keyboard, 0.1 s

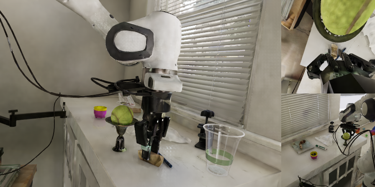R 45 216 472, -1 100 -2, 58 2 81, 40. Camera 241, 1 13 99, 100 -9 0

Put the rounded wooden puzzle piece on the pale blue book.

-
